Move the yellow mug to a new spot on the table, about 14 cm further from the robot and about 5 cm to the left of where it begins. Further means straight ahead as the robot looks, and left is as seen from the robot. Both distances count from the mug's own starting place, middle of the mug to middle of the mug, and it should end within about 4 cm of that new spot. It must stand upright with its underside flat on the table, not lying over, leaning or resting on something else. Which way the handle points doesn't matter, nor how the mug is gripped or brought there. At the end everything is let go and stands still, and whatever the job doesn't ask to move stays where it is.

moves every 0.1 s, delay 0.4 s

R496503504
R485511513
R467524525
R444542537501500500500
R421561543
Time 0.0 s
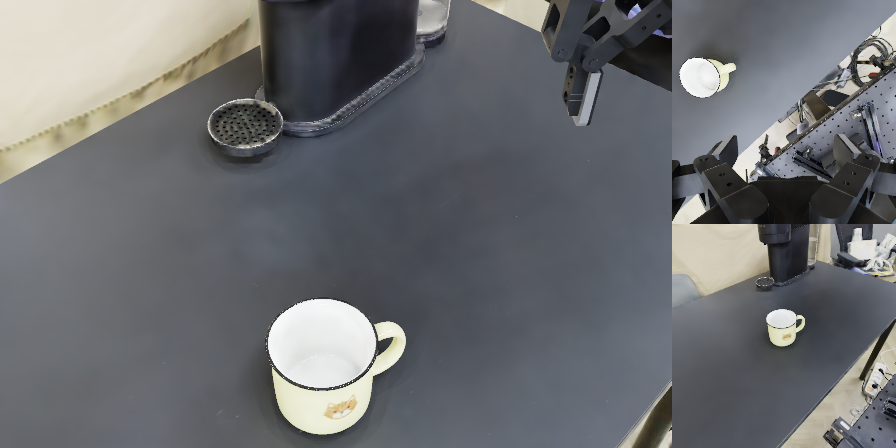C546 R545575344500600497600500504085

R400582541
R417569530
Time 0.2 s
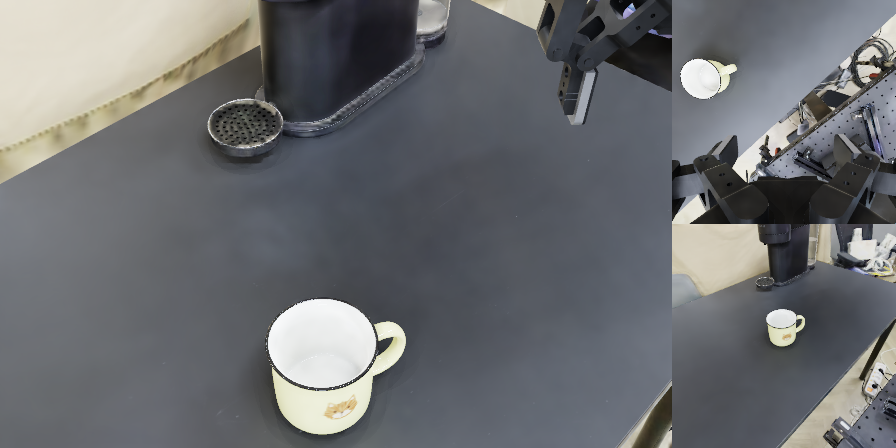C546 R543576345500600497600500504085

R408583520502500500500
R403594508
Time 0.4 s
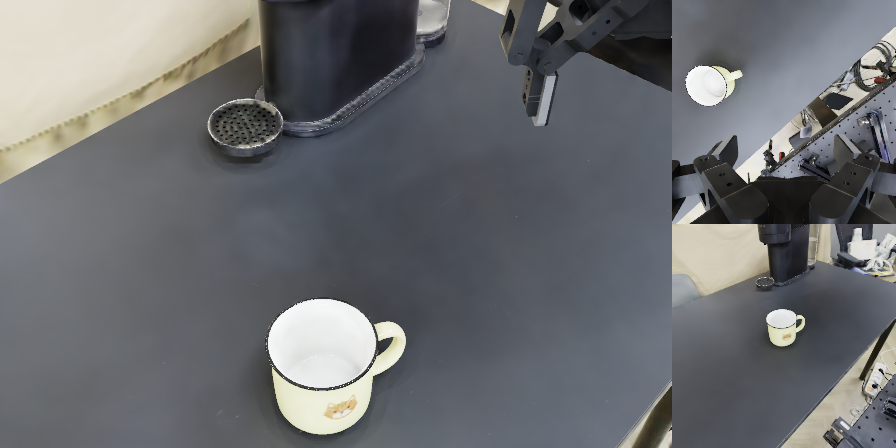C546 R536582350500600497600500504085

R423577502
R420586492
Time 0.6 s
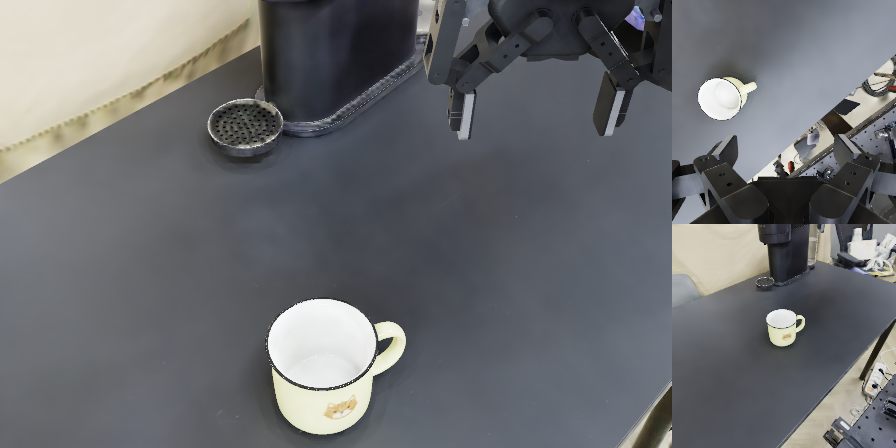C546 R524591356500600498600500504085

R424588483
R430586478
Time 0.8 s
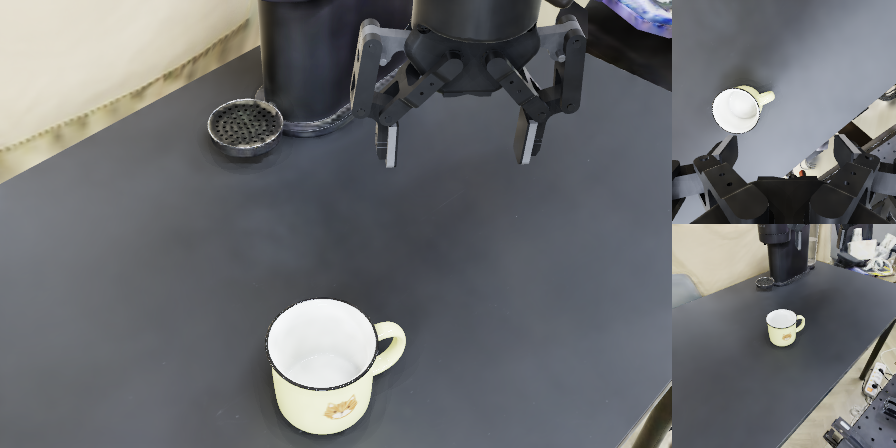C546 R516598357500600498600500504085

R443573478
R462551483
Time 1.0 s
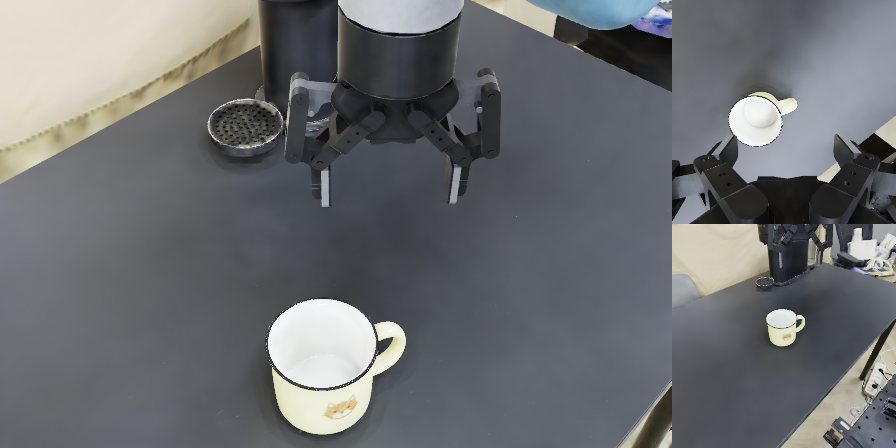C546 R505608358500600499600500503085

R478532488
R489517493
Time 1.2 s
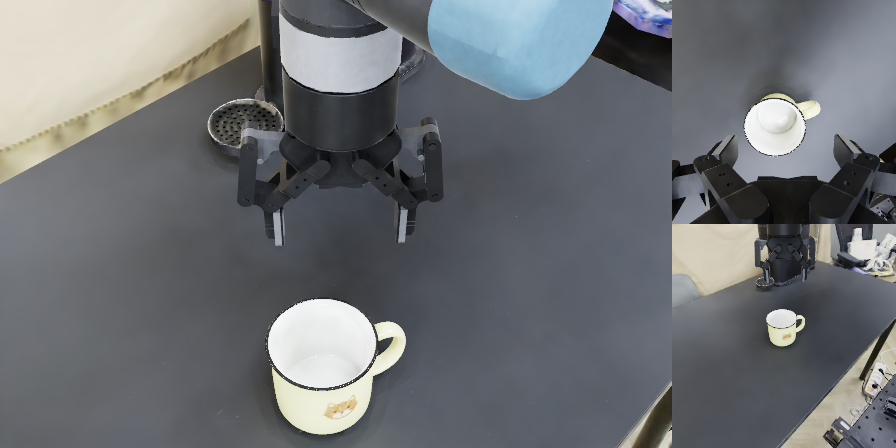C546 R494621356500600499600500503085

R494509496
R497505497
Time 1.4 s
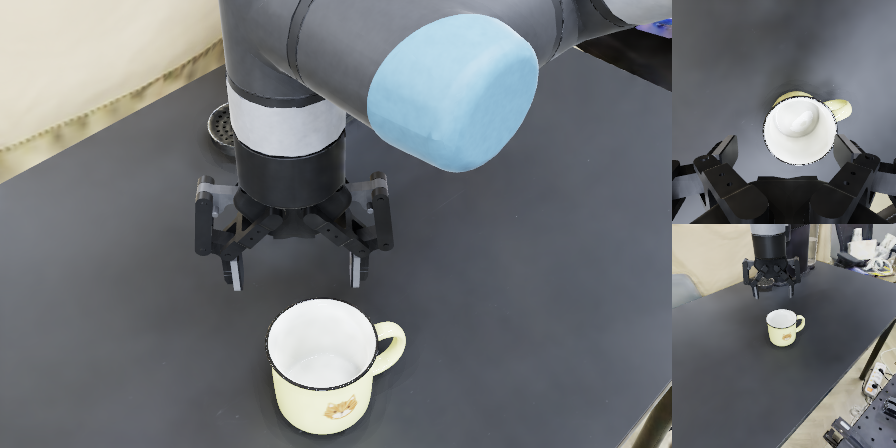C546 R487629353500600499600500503085

R499503498
R499502498
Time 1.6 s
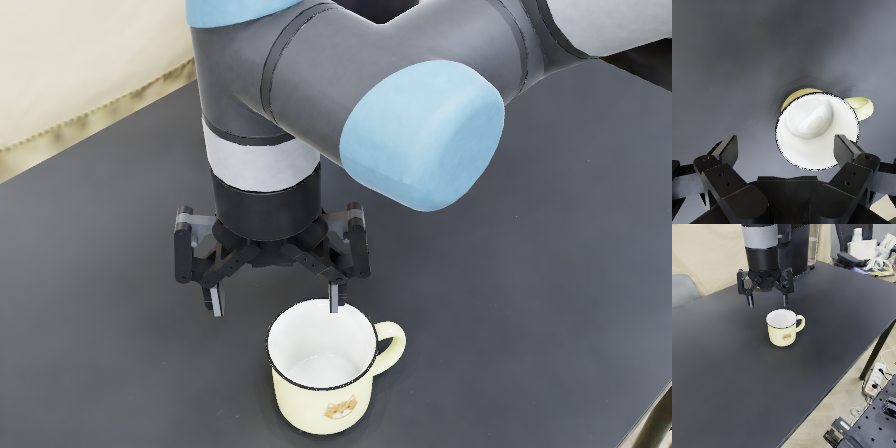C546 R485632352500600499600500503085

hold
hold
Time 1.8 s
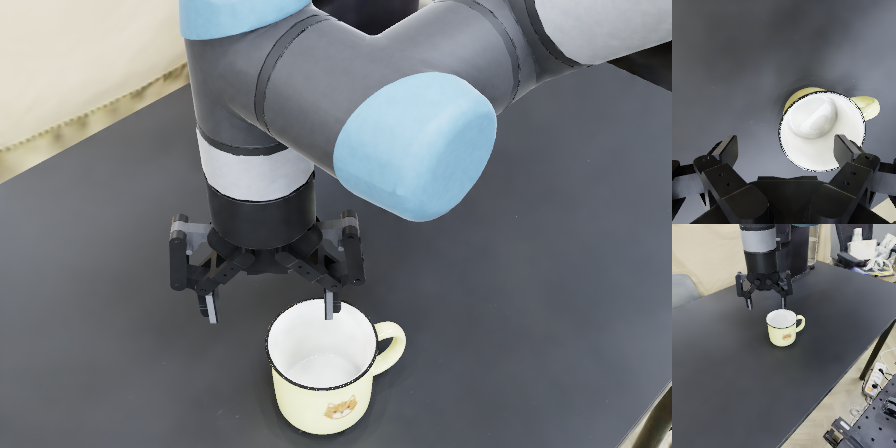C546 R485633352500600499600500503085

hold
hold
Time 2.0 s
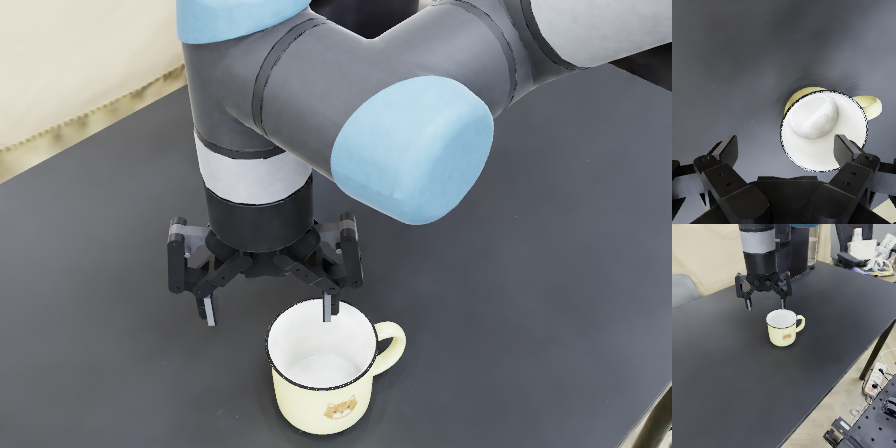C546 R484633352500600499600500504085

hold
R501505501501500500460
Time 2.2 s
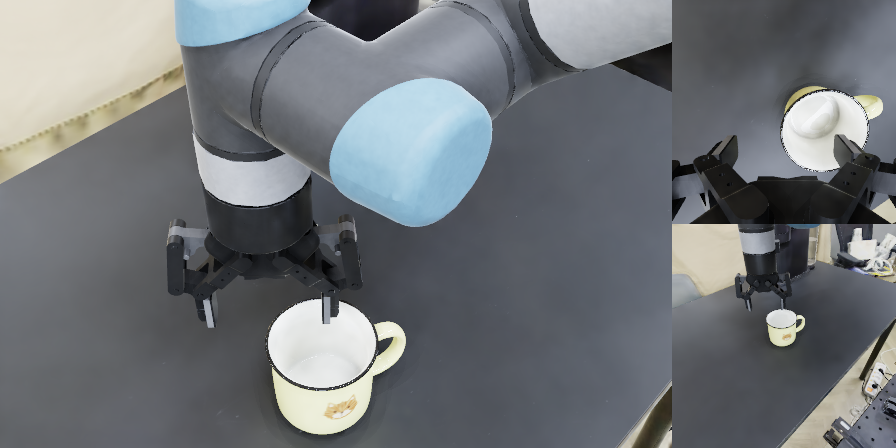C546 R484634351500600499600500504085

R501511501501500500460
R501517501501500500460
R501522500500500500460
R501525499500500500465
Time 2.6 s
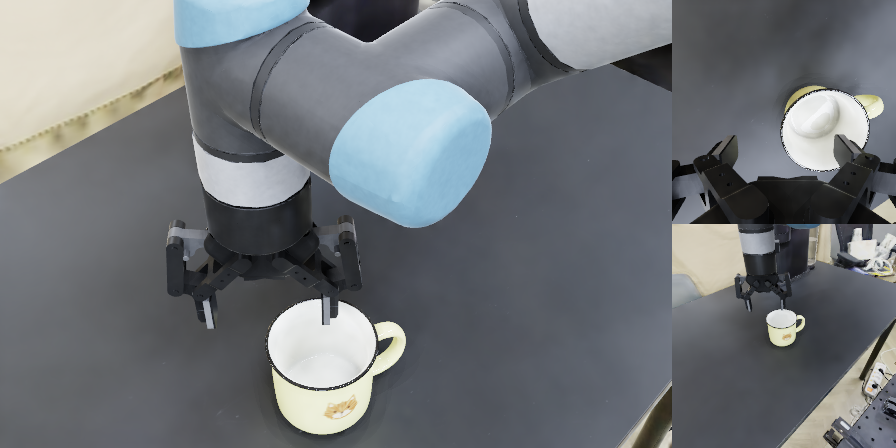C546 R484634351500600499600500504085

R501526499500500500479
R501527499500500500490
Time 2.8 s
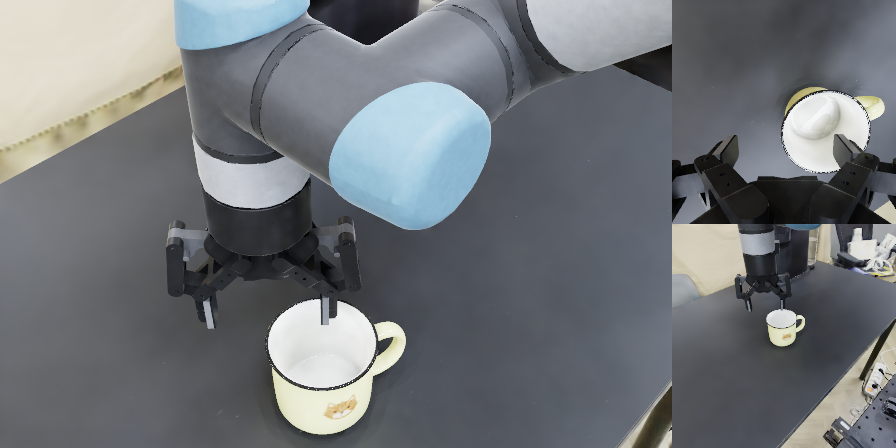C546 R484635352500600500600500504070

R502526499500500500492
R502521498
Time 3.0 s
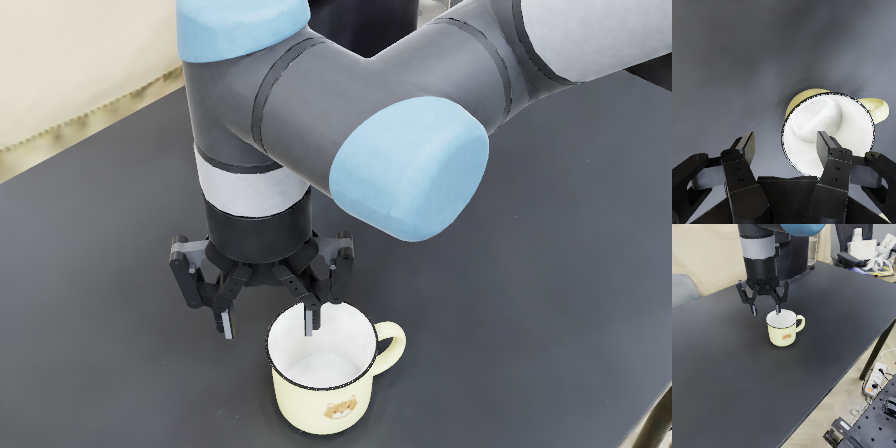C546 R484637352500600500600500504050

R502520498500500500491
R502519498500500500491
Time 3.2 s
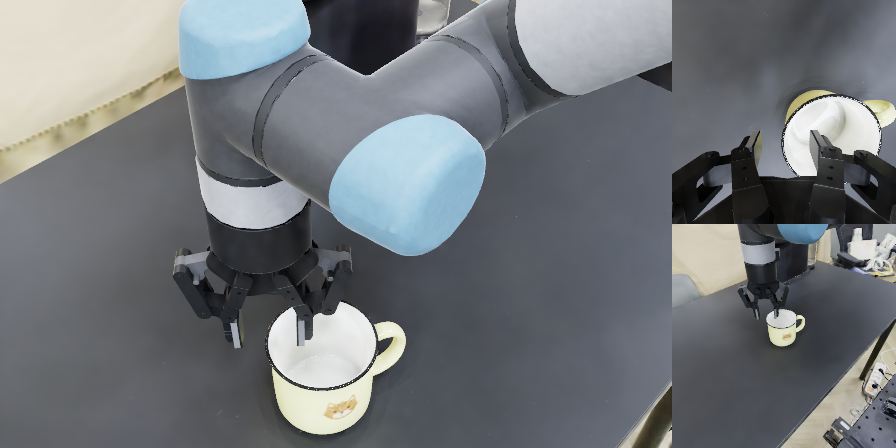C546 R484640352500600500600500504035

R502517498500500499491
R502513498
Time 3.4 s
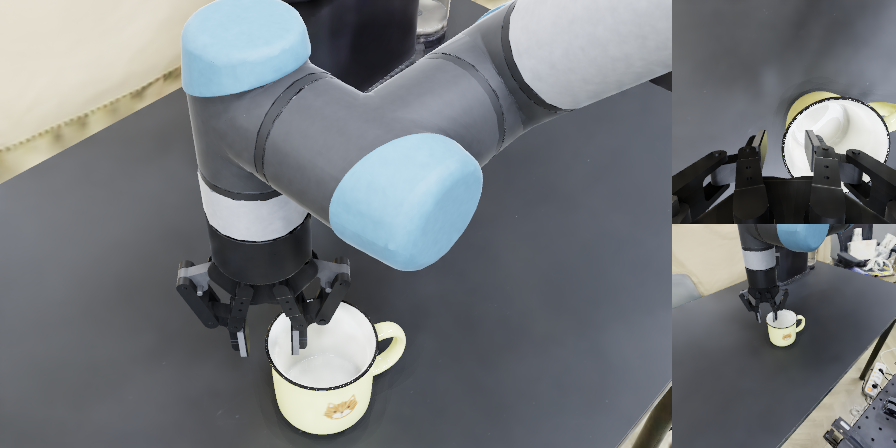C546 R484643352500600500600500504035

R502510498499500499495
R502507499499500500474
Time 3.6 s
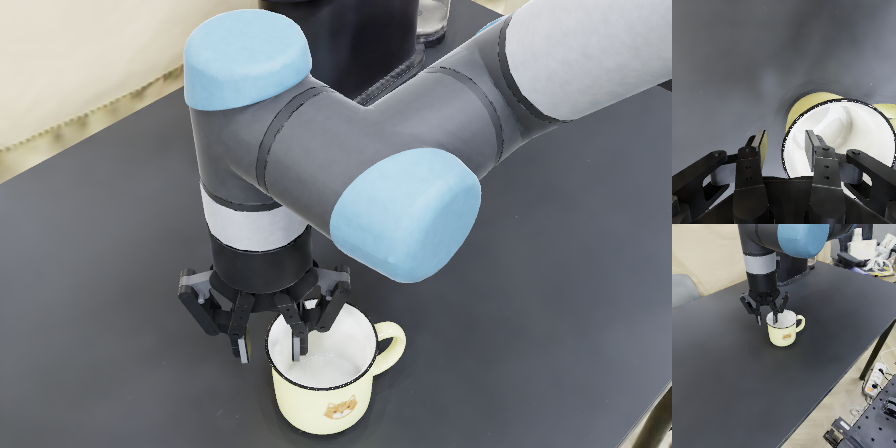C546 R484645352500600500600500504035

R502505499499500500474
R502503499500500500474
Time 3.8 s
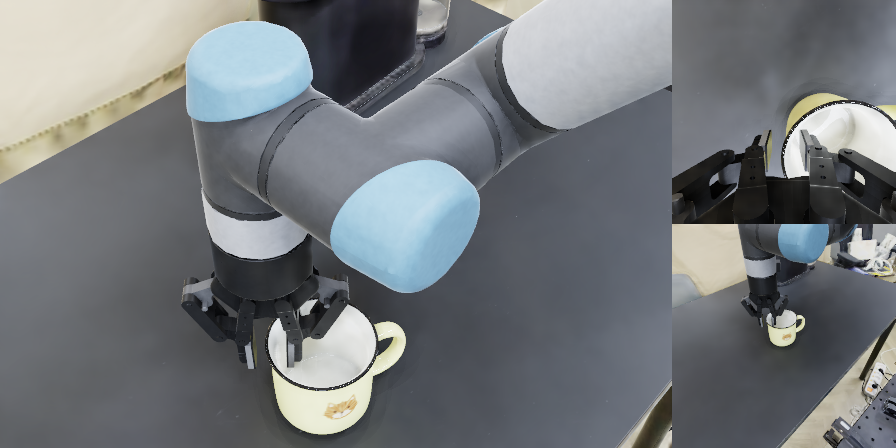C546 R484647352500600501600500504026

R502503499500500500479
R502502499500500500492
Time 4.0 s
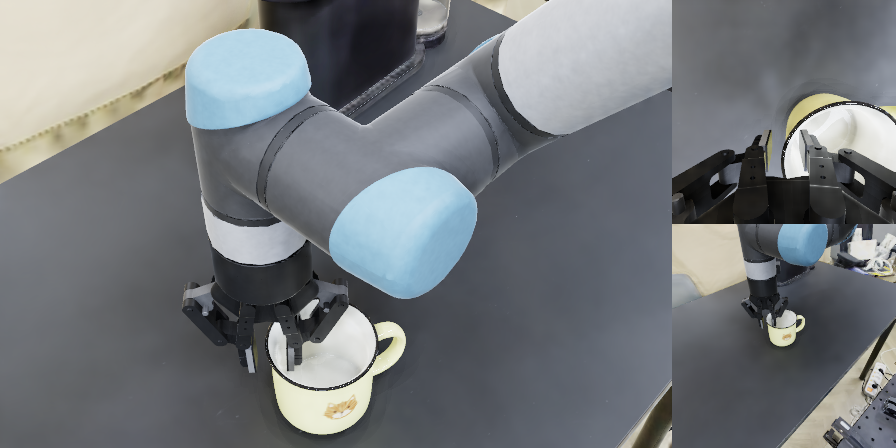C546 R484648352500600500600500504026

R502502499500500500493
R502502499499500499493
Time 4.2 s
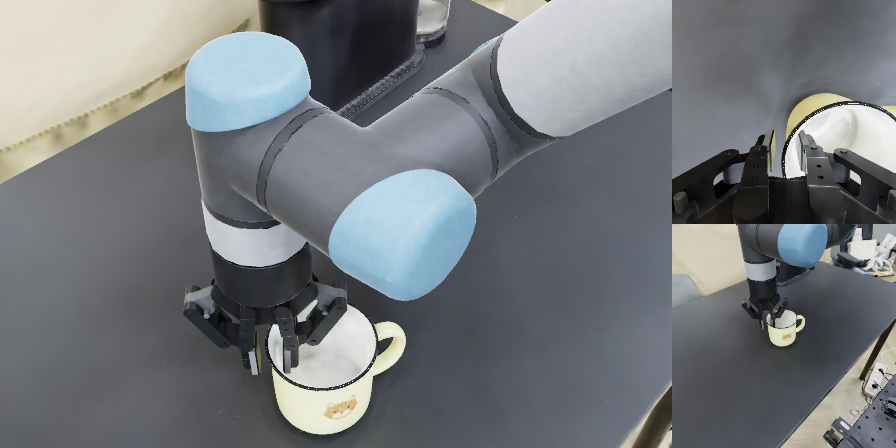C546 R484648352500600500600500504014

R502502499
R502502499
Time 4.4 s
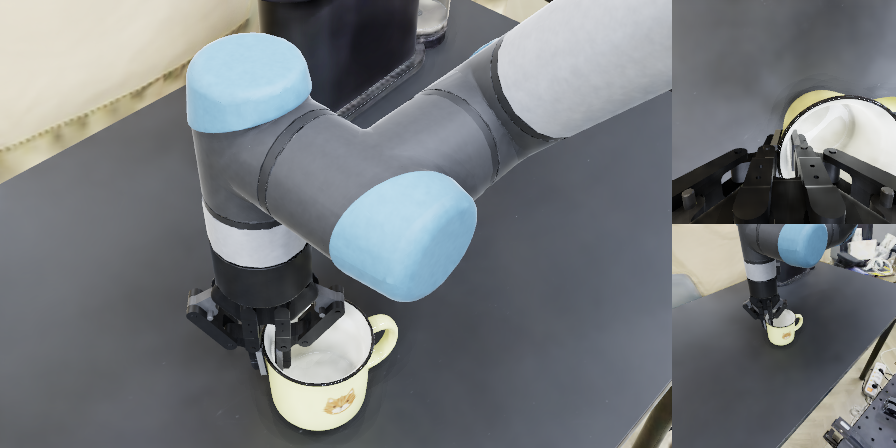C546 R484648352500600500600500504008

R502502499
R502502499
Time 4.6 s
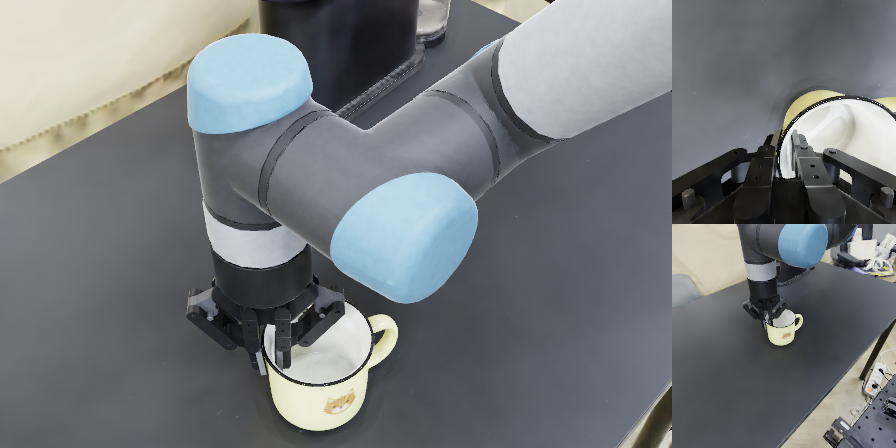C546 R484648352499600501600501504008

R502498499
R502495499
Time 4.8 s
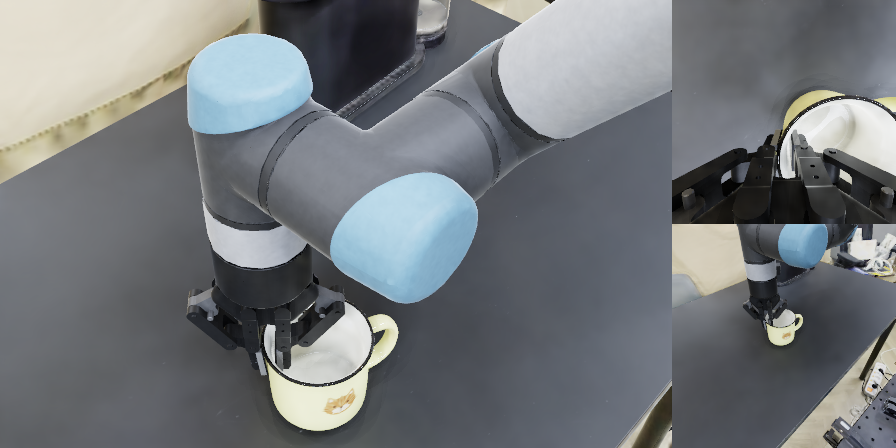C546 R484648352500600500600500504008

R500489500
R498484502
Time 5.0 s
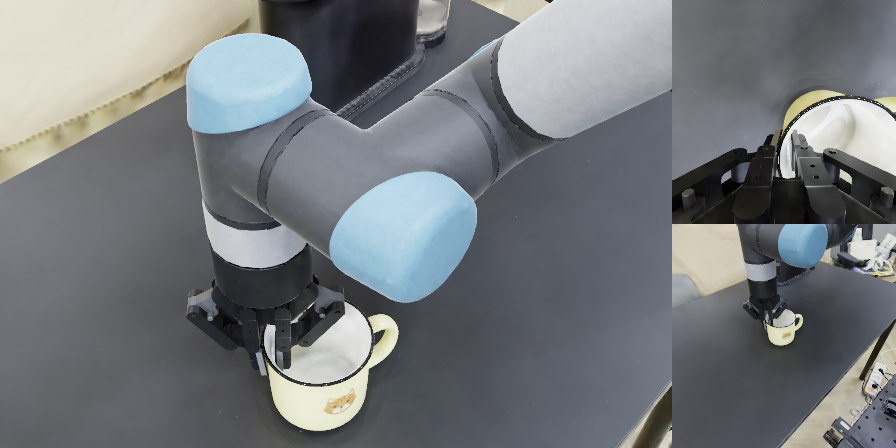C546 R484648352500600500600500504008

R495479503
R493475505
R492474505
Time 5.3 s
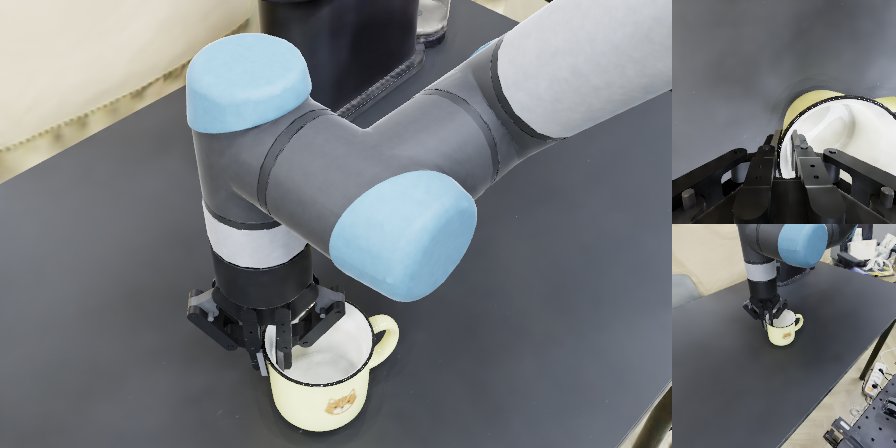C546 R484648351500600500600500504007

R493478504
R495483503
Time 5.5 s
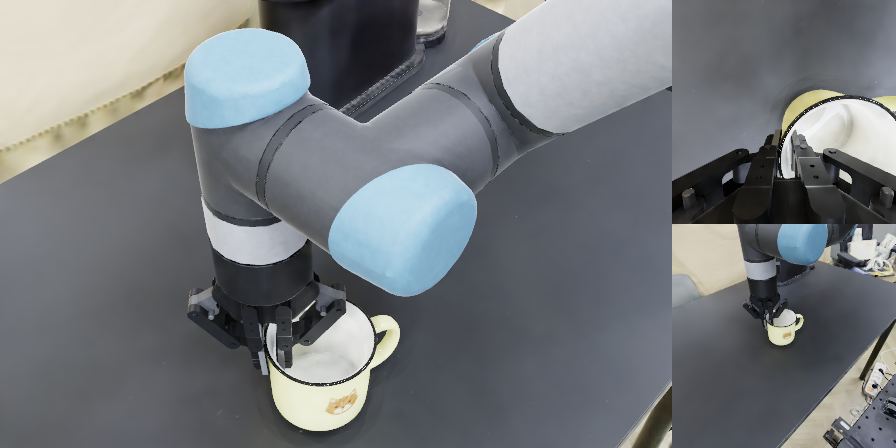C546 R484647351501600499600499504007

R496488502
R497491502
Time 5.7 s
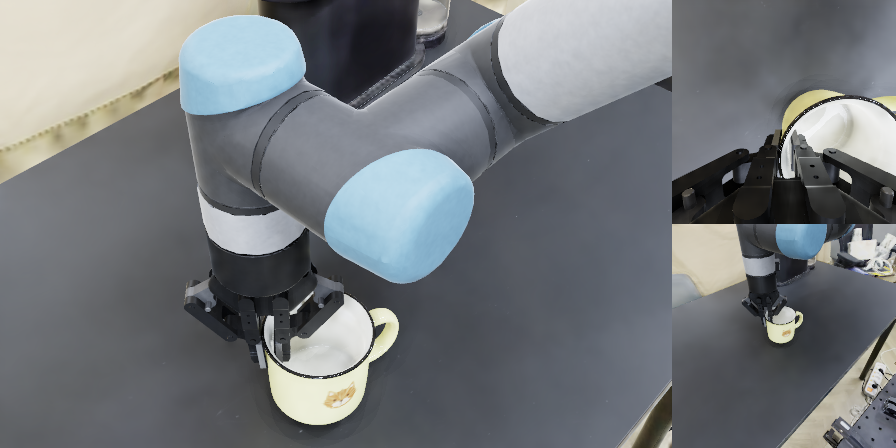C546 R484644352501600499600499504007

R497493501
R497494501
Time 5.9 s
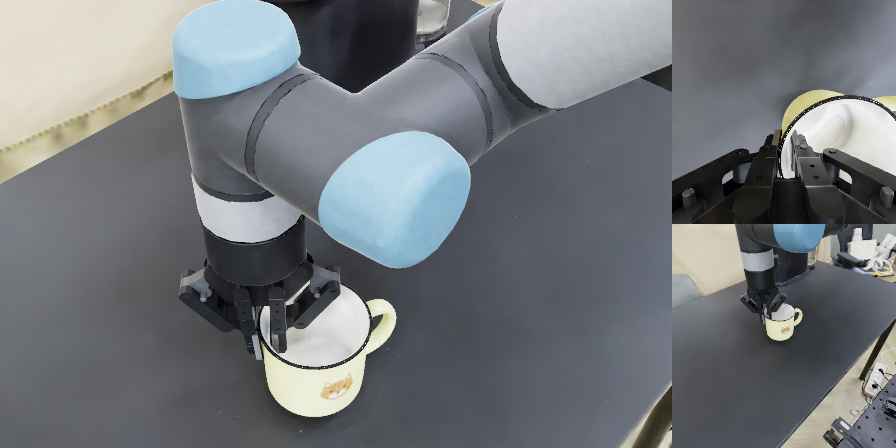C546 R483642352501600499600499504007

R497495501
R498496501
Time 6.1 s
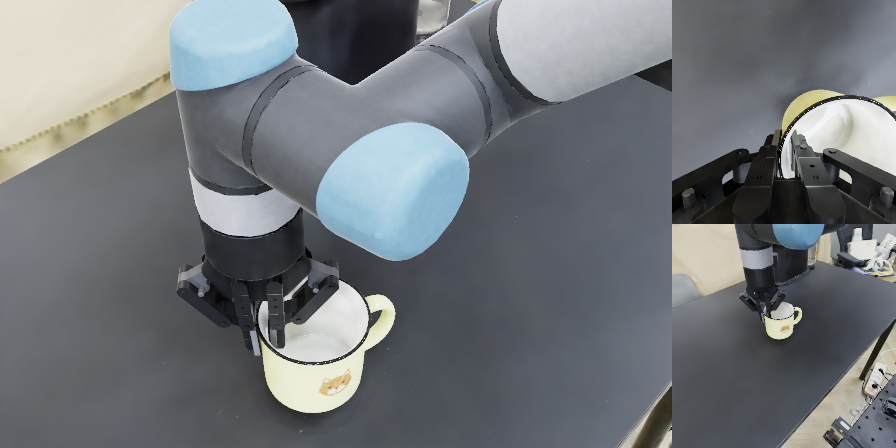C546 R483641352501600499600499504007

R499498501
hold
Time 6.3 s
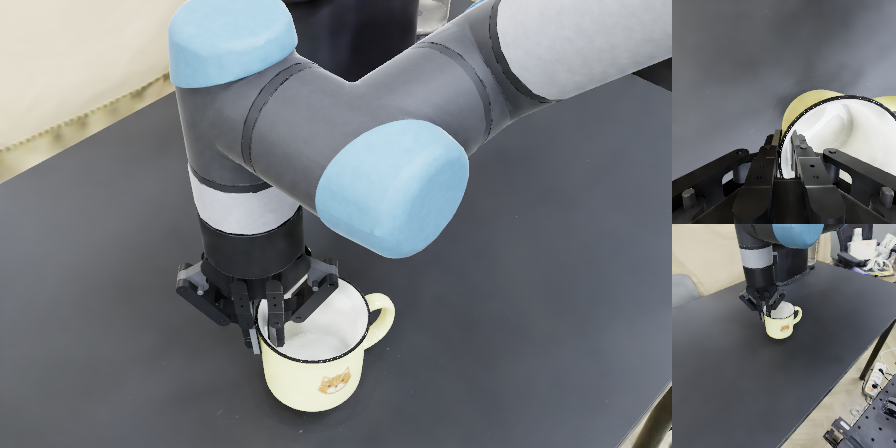C546 R483641352501600499600499504007

hold
hold
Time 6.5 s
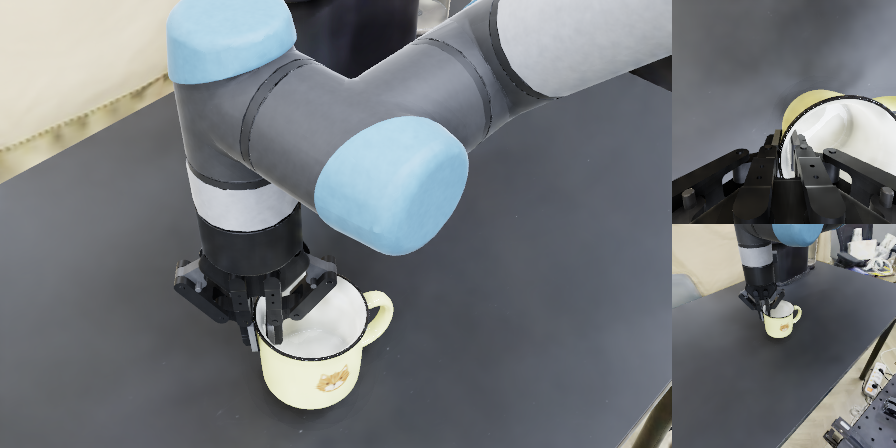C546 R482640353501600499600499504007

hold
hold
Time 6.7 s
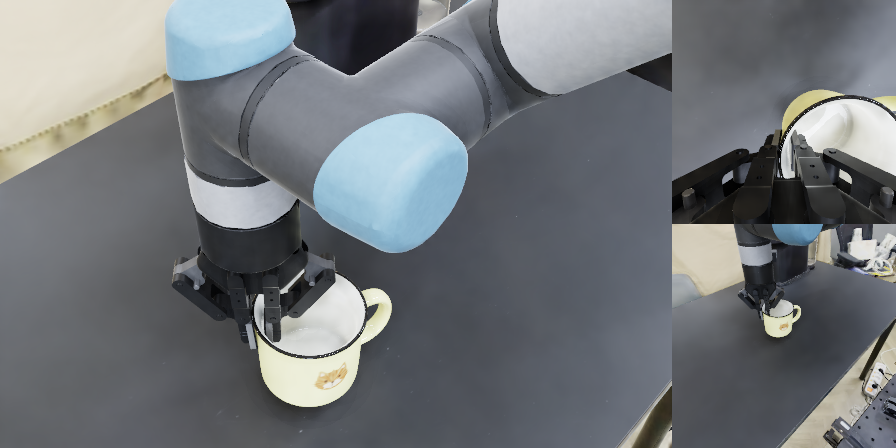C546 R482640353500600500600500504007

hold
R494502504
R476503515
R452506528
R429510539
R414514545
R413517543
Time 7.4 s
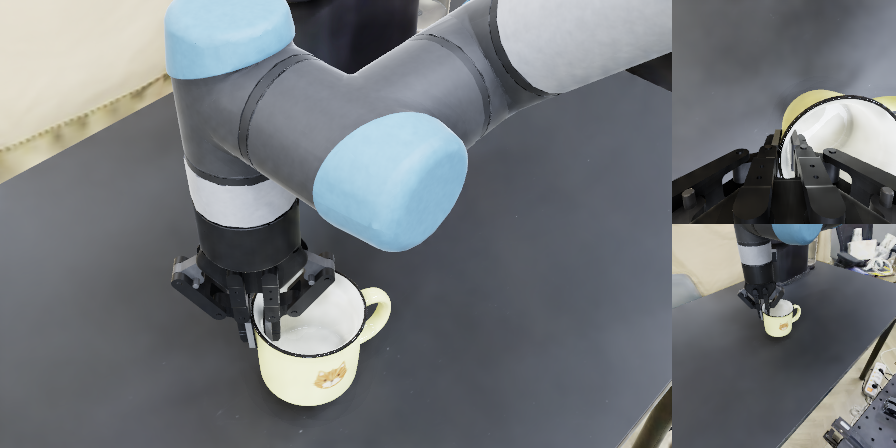C546 R481640353500600500600500504007

R427517534
R450514522
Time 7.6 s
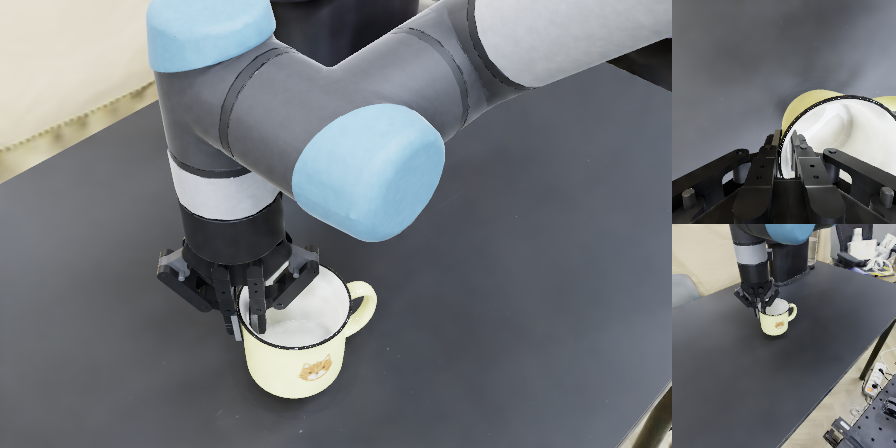C546 R477640356500600500600500504007

R470510512
R485507505
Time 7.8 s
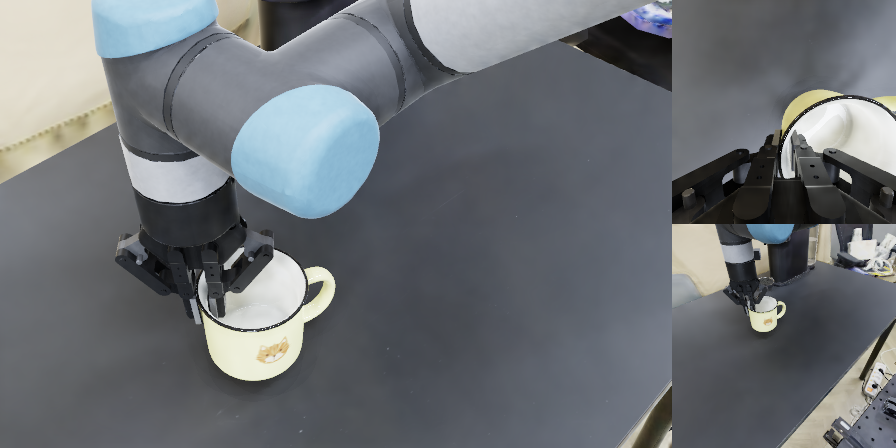C546 R464641363500600500600500504007

R493505502
R497504500
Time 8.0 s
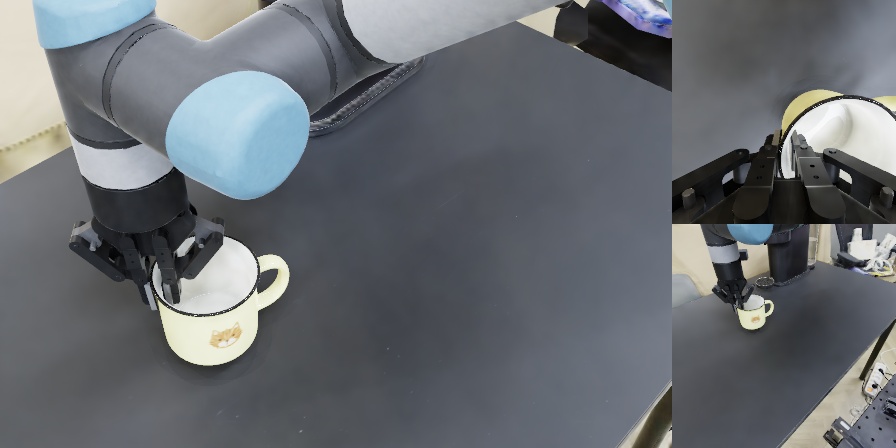C546 R455643367500600500600500504007

R499503500
hold
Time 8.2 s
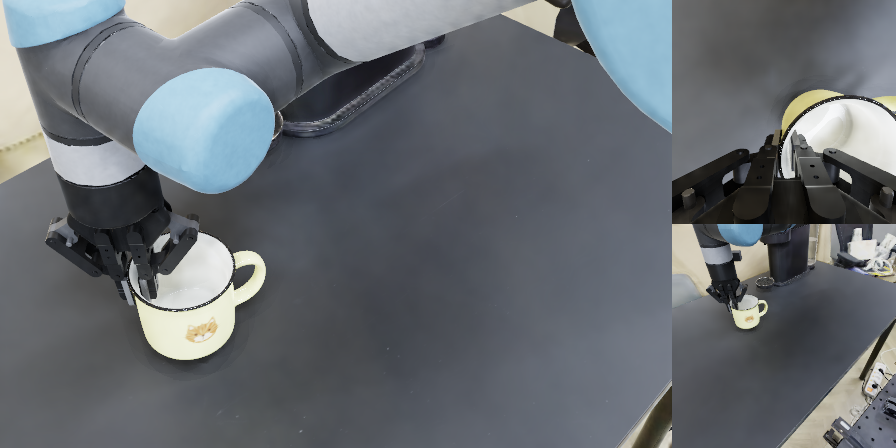C546 R453644368500600500600500504007

hold
hold
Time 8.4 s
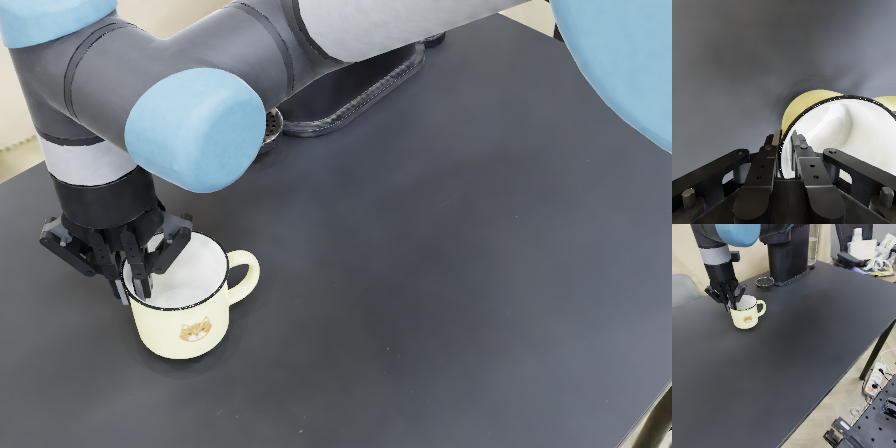C546 R451644368500600500600500504007

hold
hold
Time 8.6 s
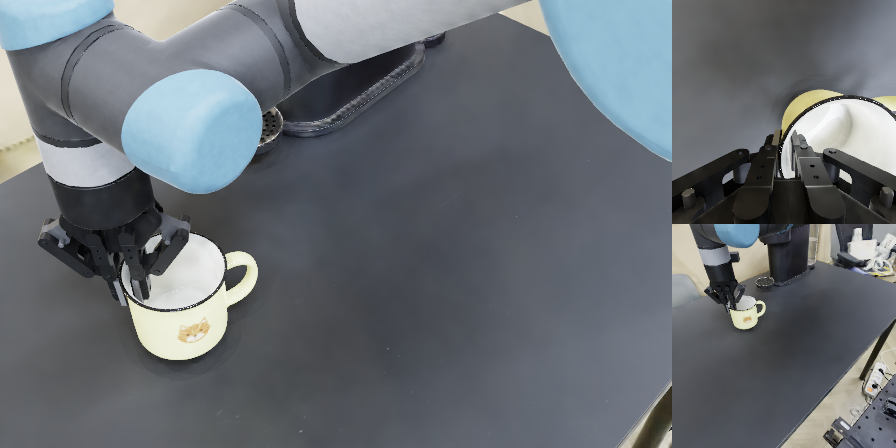C546 R451645368500600500600500504007

R501504499
R501508499
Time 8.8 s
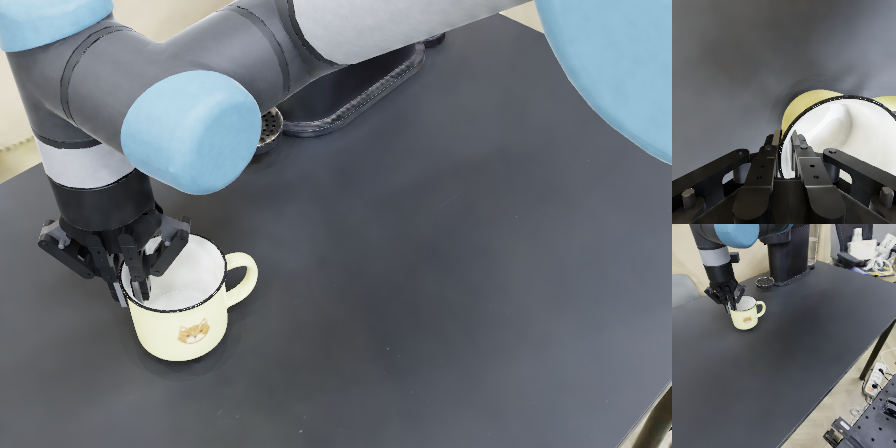C546 R451645368501600499600500504007

R501509500
R500510500
R500508500500500500540
R500506500500500500540
R501504499500500500540
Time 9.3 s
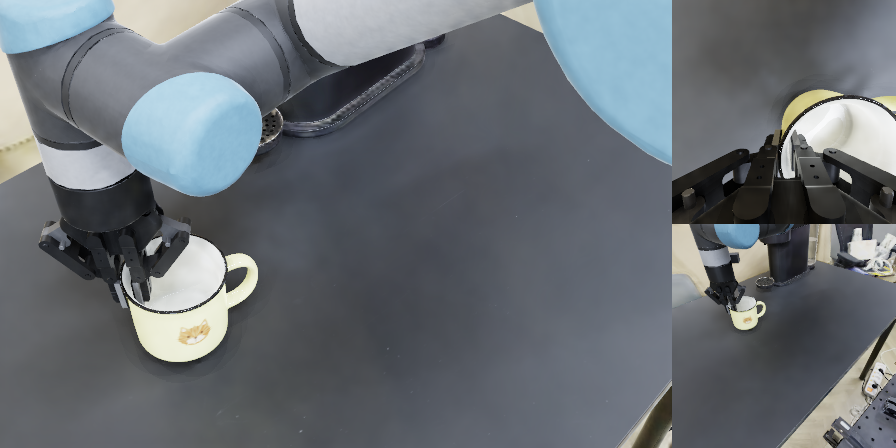C546 R451646368500600500600500504007

R501503499500500500540
R501500499500500500540
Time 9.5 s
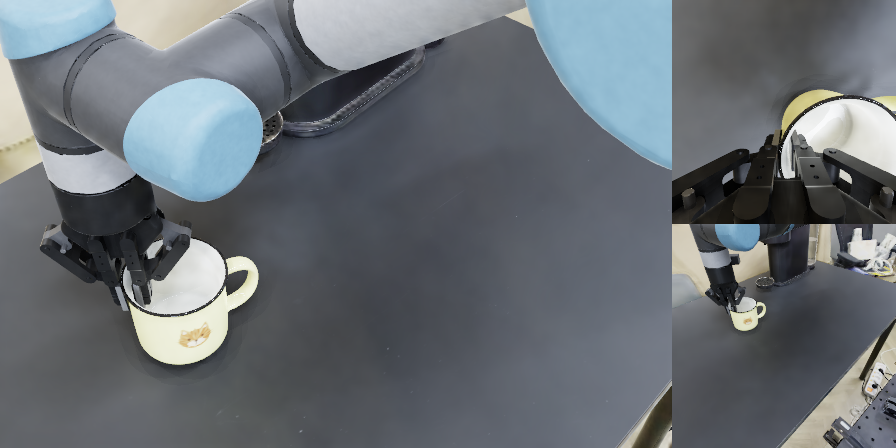C546 R451647368500600500600500504007

R501497499500500500540
R501491500500500500538
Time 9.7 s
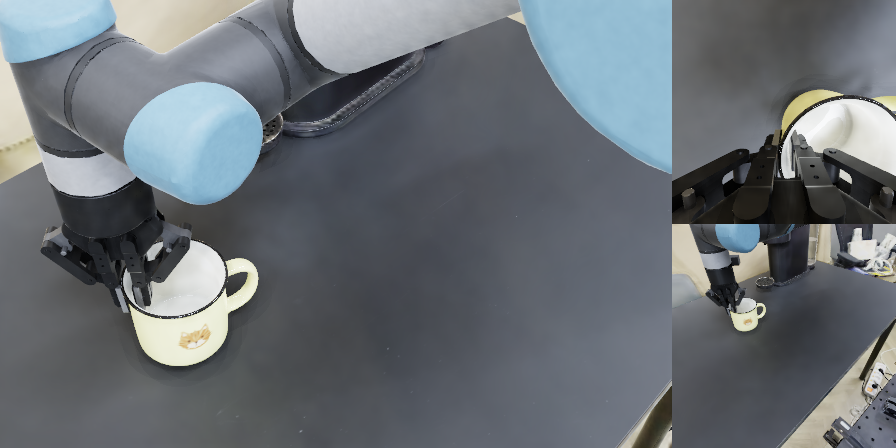C546 R451647368500600500600500504021

R500484500500500500537
R500479500500500500525
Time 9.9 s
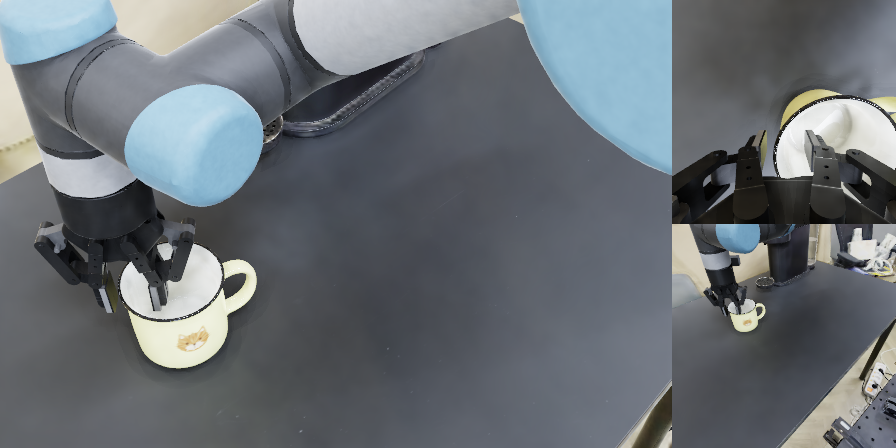C546 R451647368500600500600500504041

R500474500500500500511
R499471501
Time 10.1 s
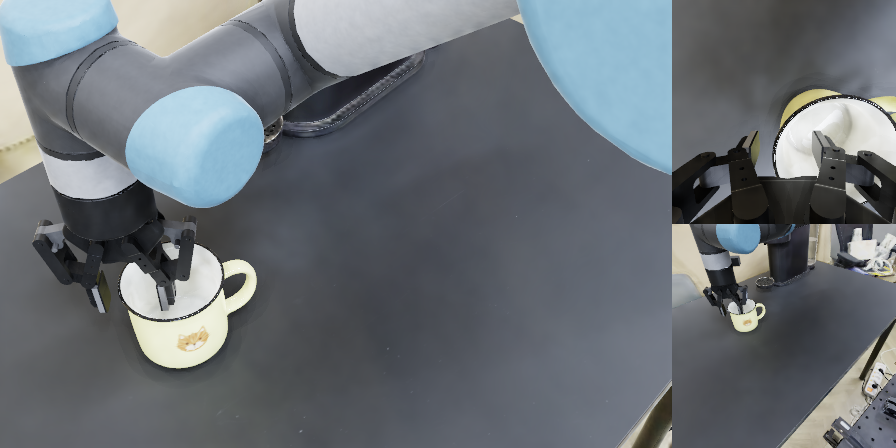C546 R451648368500600500600500504054

R499470501
R498469502
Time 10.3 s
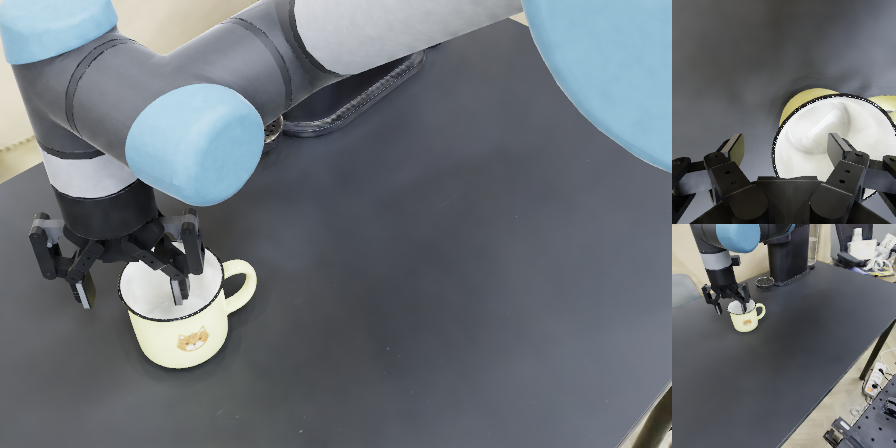C546 R452647368501600499600499504085

R498468502
R498472502
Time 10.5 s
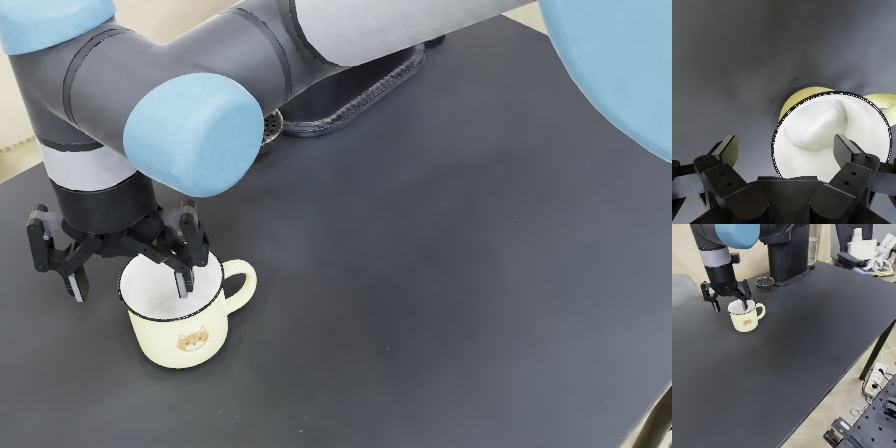C546 R452644368501600499600499504085

R498472502
R498472501
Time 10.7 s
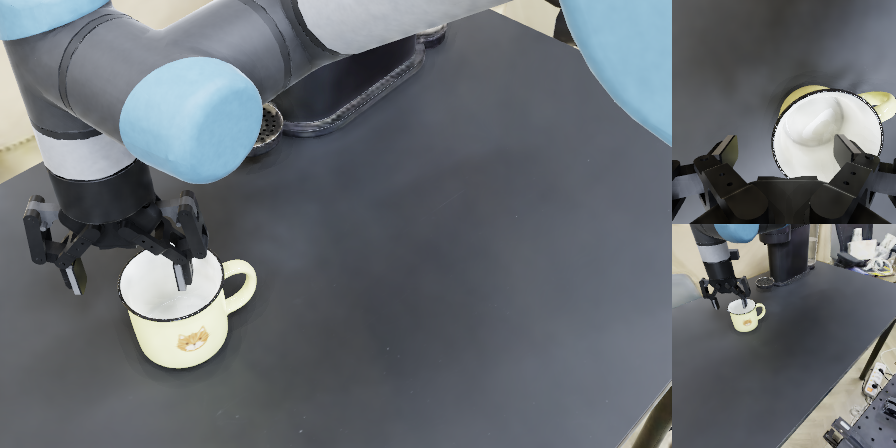C546 R452642368501600499600499504085

R499471501
R499469501
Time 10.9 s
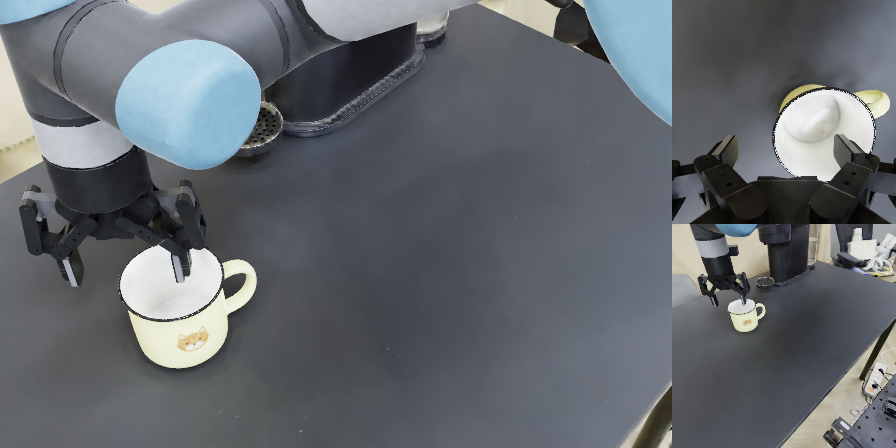C546 R452639368501600499600499504085

R499469501
R498475502
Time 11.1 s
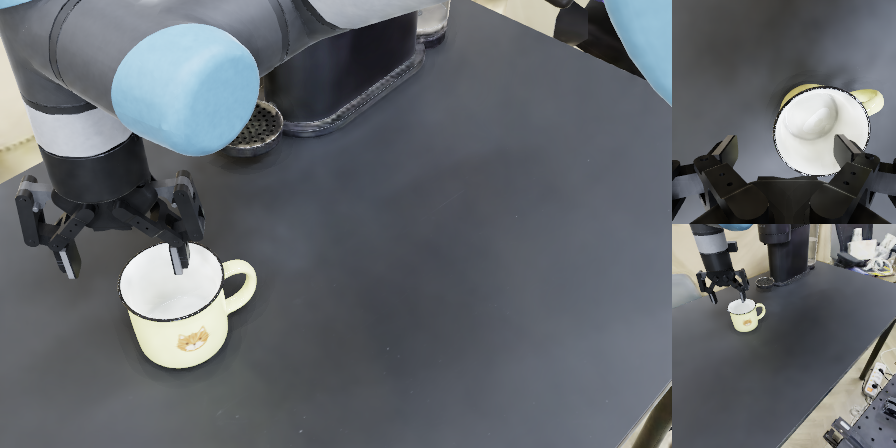C546 R452636368501600499600499504085

R498480502
R498486502
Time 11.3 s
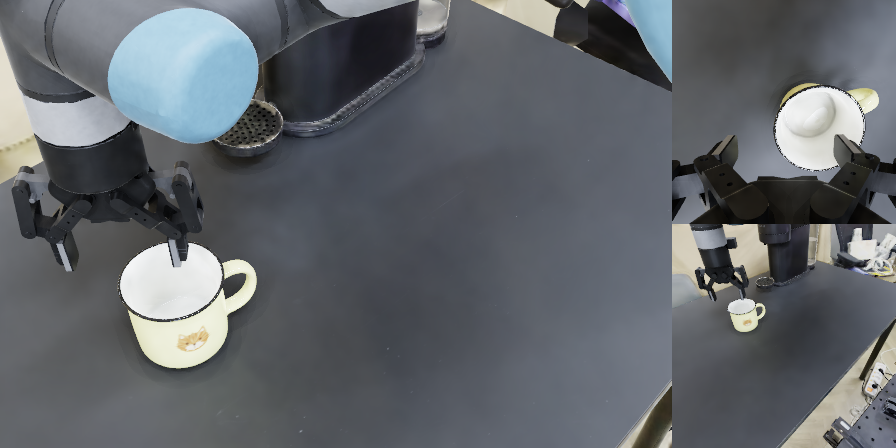C546 R452633368501600499600499504085

R498489501
R499491501
